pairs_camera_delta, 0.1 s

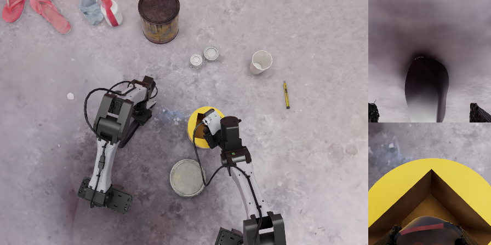R 95 11 1050, -35 -40 85, 83 -56 8, 36. L -217 -13 1265, -24 45 86, 81 58 -8, 62. Camera 1291, -1 -13 -99

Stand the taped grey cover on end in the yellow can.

R: position x=-7 y=-4 z=+39 rotation rx=+3.9 ry=-2.4 rz=-1.1 grip=-5 | L: position x=-8 y=+17 z=+29 rotation rx=-1.8 ry=-1.0 rz=+0.9 grip=+1
